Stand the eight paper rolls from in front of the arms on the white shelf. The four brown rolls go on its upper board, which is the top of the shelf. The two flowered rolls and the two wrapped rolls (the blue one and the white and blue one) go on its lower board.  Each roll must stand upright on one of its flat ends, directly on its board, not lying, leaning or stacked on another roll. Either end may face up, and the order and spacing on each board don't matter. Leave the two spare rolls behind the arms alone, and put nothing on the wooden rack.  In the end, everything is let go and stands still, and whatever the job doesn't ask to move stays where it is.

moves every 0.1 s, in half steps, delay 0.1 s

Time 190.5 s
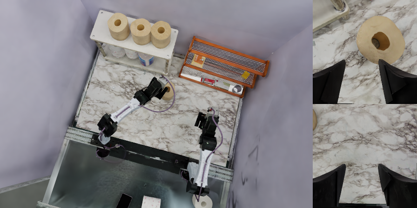C580 R576824285514571569598499481067 L509843338548568556574503433066

L512496514505498495500
L510498514
L508502511
L507504509
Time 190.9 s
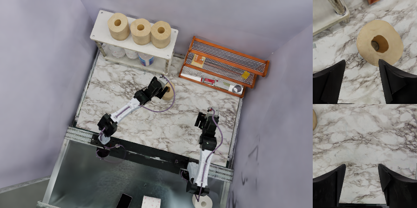C580 R576824285514571569598499481067 L510842339549566557574503433066

L505504507
L502502502
hold
hold
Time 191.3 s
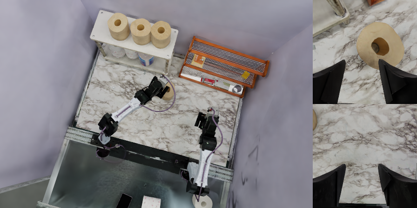C580 R576824285514571569598499481067 L511843340549565557574503433066

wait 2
L510508512
L523518524
L525524526
L521530521
